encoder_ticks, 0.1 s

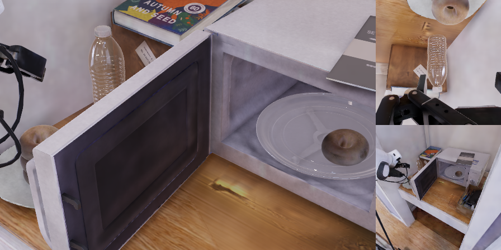R joints 73 16 -38 -141 23 199 -1, 566 303 225, 69 21 -69, -29 96 0, 88. Camera 117 -334 641, 66 48 -57, 59 -81 0
2878,2236,1615,448,2308,4311,2041,88

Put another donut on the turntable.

2856,2289,1656,440,2309,4367,2096,88
